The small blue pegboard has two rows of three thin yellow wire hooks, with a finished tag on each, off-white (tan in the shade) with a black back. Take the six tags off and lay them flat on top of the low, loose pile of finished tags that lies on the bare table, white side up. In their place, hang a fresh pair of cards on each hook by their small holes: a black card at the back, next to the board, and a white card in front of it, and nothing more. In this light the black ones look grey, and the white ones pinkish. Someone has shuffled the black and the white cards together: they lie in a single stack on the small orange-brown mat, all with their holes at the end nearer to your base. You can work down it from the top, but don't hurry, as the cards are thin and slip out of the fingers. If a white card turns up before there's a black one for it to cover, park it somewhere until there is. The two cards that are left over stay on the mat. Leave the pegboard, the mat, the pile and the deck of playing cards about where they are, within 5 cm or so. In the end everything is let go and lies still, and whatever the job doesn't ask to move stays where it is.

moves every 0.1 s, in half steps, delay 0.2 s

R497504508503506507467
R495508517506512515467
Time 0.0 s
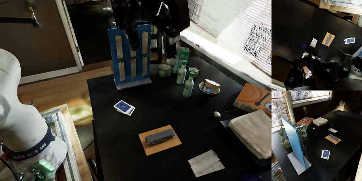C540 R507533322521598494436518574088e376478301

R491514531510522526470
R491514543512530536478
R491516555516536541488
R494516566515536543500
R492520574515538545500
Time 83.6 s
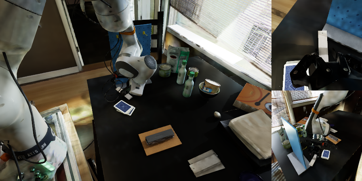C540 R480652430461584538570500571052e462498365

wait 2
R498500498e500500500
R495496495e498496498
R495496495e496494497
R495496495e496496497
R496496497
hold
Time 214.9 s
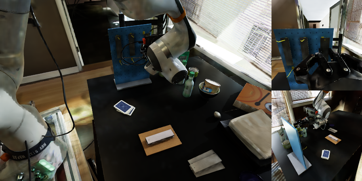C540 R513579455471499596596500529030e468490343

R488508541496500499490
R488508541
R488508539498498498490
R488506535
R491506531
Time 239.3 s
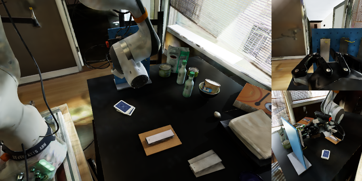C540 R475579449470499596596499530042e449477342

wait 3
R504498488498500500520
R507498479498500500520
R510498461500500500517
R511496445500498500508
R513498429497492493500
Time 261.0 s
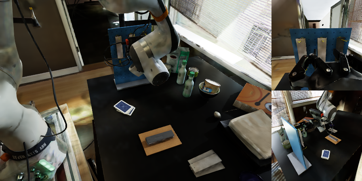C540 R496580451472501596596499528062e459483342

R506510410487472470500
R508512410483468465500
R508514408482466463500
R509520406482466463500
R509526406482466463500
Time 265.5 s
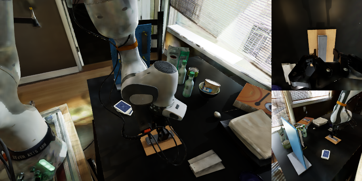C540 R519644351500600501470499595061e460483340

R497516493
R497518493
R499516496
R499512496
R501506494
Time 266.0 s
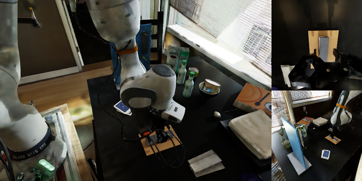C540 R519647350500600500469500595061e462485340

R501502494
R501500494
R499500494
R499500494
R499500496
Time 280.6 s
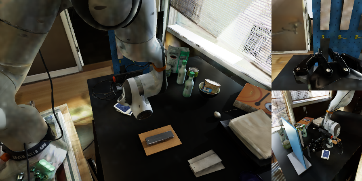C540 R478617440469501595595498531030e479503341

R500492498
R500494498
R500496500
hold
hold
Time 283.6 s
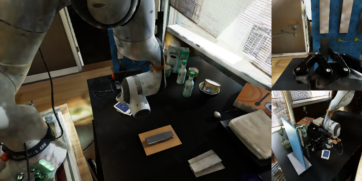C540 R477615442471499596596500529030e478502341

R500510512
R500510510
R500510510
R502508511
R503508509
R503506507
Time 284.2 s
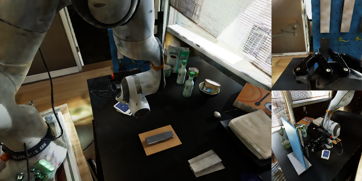C540 R476615442470500595595500530030e478502342

R504504503
hold
R503502496
R501502496
R501500496
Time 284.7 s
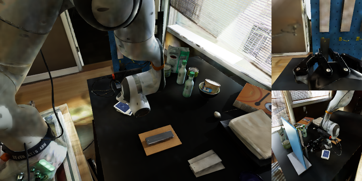C540 R477616444470500595595500530030e479504343

R501500496
R501500496
R501500496
R501500496
R501500496
R501500496
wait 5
R500502502500502500490
R503504507498504502490
R500504514
R499506520
R496506526
R495504532
R492504535
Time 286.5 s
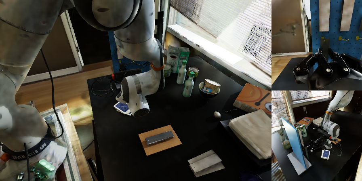C540 R477617444471500596596500529030e479504343

R492502537
R490502537500498498490
R488502537
R489502533502496498490
R489502531
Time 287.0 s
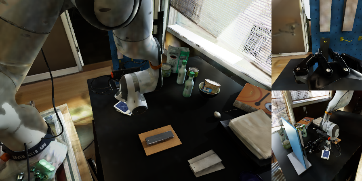C540 R475617447472500596596500528030e479504344

R494504525
R497504520
R499504518
R497504516
R497504516500498500514
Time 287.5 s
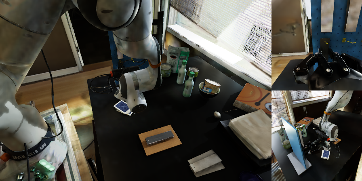C540 R474616449471500596596500529030e479504346

R498504514500498500511
R498504512500498500511
R499502506500500500506
hold
hold
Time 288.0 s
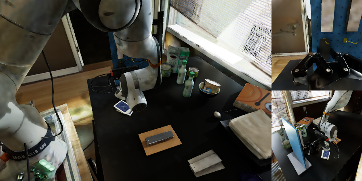C540 R474617451470500595595499530042e479505346

hold
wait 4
R504498488500500500520
R507498479500500500520
R512498459500500500518
R515498442500500500509
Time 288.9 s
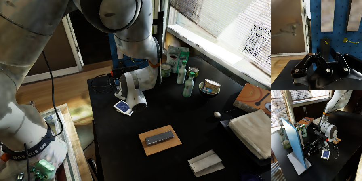C540 R474617452471500596596499529048e479506346

R516498424497492493500
R516492413494484487500
R519488408490474476500
R519484406485468467500
R520486402482464463500
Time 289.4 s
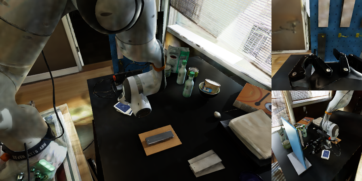C540 R479620442469504595595496531062e479504343

R524492402478464460500
R514492427482474473500
R514496427480474473500
R513504421478470472500
R507506432481474477500
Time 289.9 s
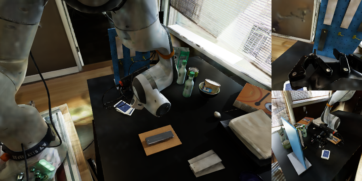C540 R485620427457521588586480547062e475496339

R516506428482474475500
R519508420480472471500
R515508431482474475500
R520506426482472473500
R521508418481470469500
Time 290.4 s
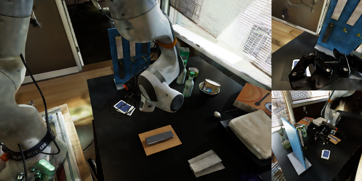C540 R489622415450537578574472561062e471492338

R518508428484474473500
R520508422482474471500
R524510415481470469500
R518510426484474473500
R520510422482472473500
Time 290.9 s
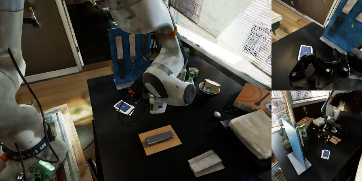C540 R495624402448553567560467573062e467488337

R524512415480470471500
R518510426484474475500
R520510422484472473500
R522512414481470469500
R514510425484474473500
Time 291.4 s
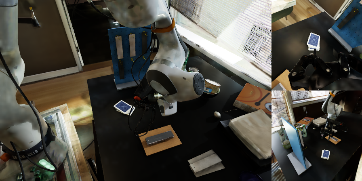C540 R501627390450568553543466584062e464485336

R514510421482472471500
R516514413481470469500
R508510426484474475500
R510512423482472473500
R513514415481468469500
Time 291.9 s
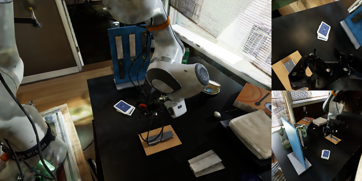C540 R508630378458582539524468592062e462483336

R519518408477464464500
R519520406476462462500
R516522411476462462500
R513522417476462462500
R510524427476462462500
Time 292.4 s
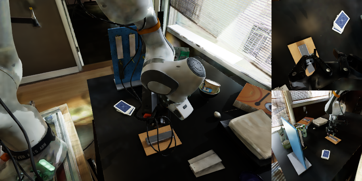C540 R515635364472593522501477597062e459482337

R507526432476462462500
R500516451482470473500
R496520461485474479500
R497522465486476484500
R499522469488480486500
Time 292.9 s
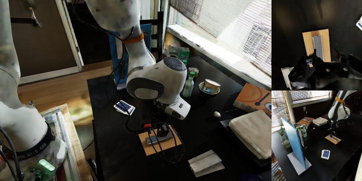C540 R519640354493600506480493598062e458481339

R496528475491484493500
R495530483494488497500
R494528485496490499500
R496528489496492501500
R495524491498494502500
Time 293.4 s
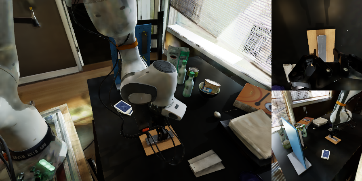C540 R519643351500600501473499596062e459483341

R497524493498494502500
R499524496500494502500
R501522496500494502500
R501518496
R503514496
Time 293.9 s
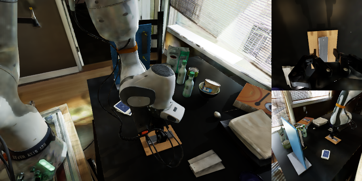C540 R518647350500600500473500596062e462485342

R503510496
R503508496
R501508496
R501508496
R501508496
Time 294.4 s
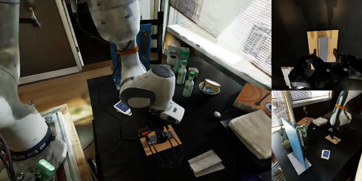C540 R519648350500600500472500596062e463486342

R501506496
hold
hold
hold
hold
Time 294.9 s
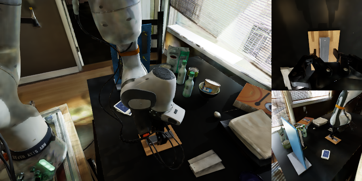C540 R519649349500600500471500596062e464486342

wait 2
R496498497500500500474
R493498495500500500474
R493498495500500500477
R492498497500500500486
R492498497500500500495
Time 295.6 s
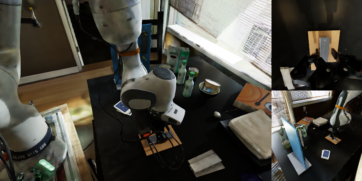C540 R519649349500600500470500595046e464486342

R492498497
R492498497
R492498497
R492498497
R494496499
R496496499
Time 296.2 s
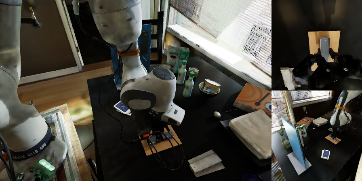C540 R518649349499600500470500596036e464486341

R498494500
R500494500
R500494500
R500494500
hold
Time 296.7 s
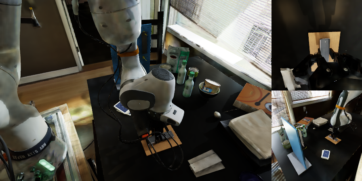C540 R518649349499600500470500595036e464486341

hold
hold
hold
hold
R500502500
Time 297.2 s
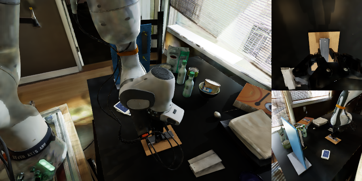C540 R518648349500600500470500595036e463486341

R500504500
hold
R500502500
hold
hold
hold
hold
hold
hold
hold
hold
hold
hold
R500504500
R500502500
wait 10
R502500500500500500490
R502500500500500500490
R502500500500500500492
R500500500500500500495
R500500500500500500495
R500500500500500500495
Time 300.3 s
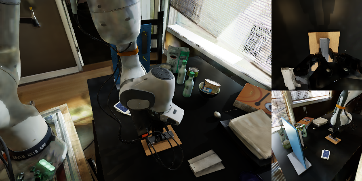C540 R518649349500600500470500595030e463486341

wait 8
R500496500500500500469
R500490500
R500478500
R500464500
R496450510503506507490
R491438519508512513490
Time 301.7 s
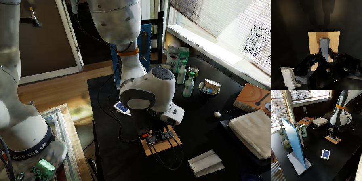C540 R518648349500600500470500595030e463485341

R486432536512522524490
R484430550517530531490
R484434562521536536490
R482440572522538538490
R481448584522540540490
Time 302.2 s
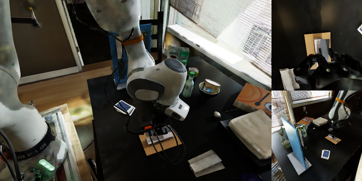C540 R516640353486599506478491597030e458481338

R479454592522540540490
R480460598520540540490
R480466602520540540490
R488482577513532530490
R488486577513530530490
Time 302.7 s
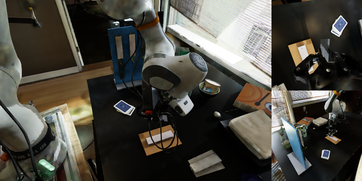C540 R512630368465590525502474597030e458481336

R485488583513532532490
R488488573512528528490
R489488579511530530490
R486486587513532532490
R490488577511528530490
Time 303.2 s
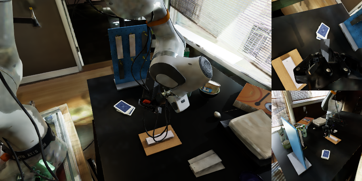C540 R508626382454580539522467592030e461483337

R489488581511528532490
R488486589513530534490
R490488577511528530490
R489490583511530532490
R486488587513532534490
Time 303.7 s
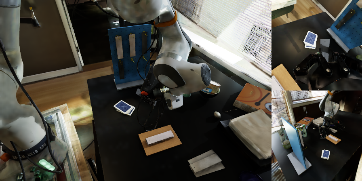C540 R505623396448567553540465585030e465487338

R488490575511528532490
R487490579511528534490
R488488587512530538490
R490490573511528532490
R490490577513528534490
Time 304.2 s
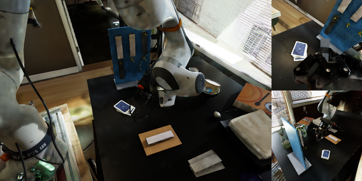C540 R502621410446552566557466574030e469491339

R489488583514532539490
R492490565509526534490
R491492569510528536490
R490490575512530540490
R495492560509524534490
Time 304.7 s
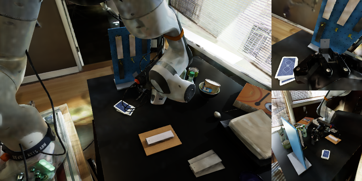C540 R499619424448535578573471562030e474496341

R493496558510524536490
R495496556510526536490
R496494550509524534490
R495498546509524534490
R496496540509522534490
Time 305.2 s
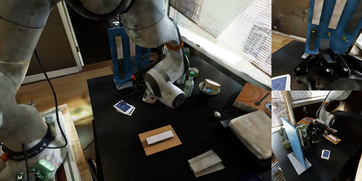C540 R497617435455519587585479549030e477500341

R497496534507520532490
R498498528505518529490
R499500520502514523490
R497500518502514523490
R497498520502514523490
